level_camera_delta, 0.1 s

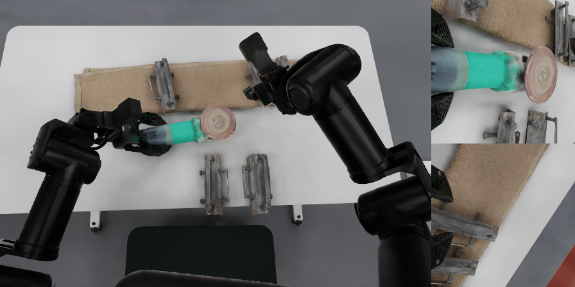R 155 759 428, -4 84 54, 82 -28 49, 44. L -98 836 292, 70 69 16, 22 0 -98, 59. Camera 858, 4 95 31, 100 -4 0

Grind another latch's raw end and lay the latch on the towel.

R505487485501481499501 L500500500500500500459
